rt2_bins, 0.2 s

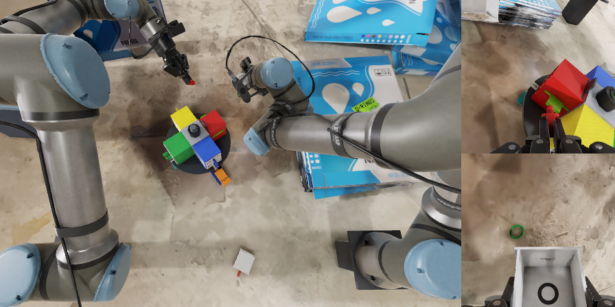R 629 -76 215, 56 17 -81, 62 57 55, 60. L 613 152 225, -60 -54 -59, -80 35 48, 8. Camera 75 7 945, 33 -1 -94, -1 -100 1

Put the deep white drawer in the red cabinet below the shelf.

0 121 168 135 160 114 116 197 128 128 128 128 128 128 255
